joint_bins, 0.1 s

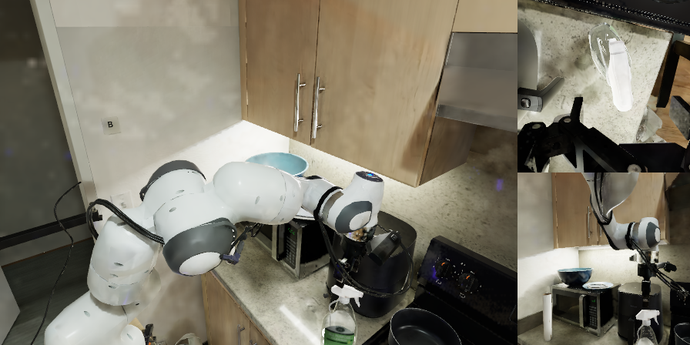R joints -74 28 56 -103 -22 116 -103, 567 -268 304, -1 5 -100, -100 -5 0, 82. Camera -134 -590 986, 65 64 -42, 70 -71 0

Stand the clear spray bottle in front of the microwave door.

130 130 125 125 125 133 132 236
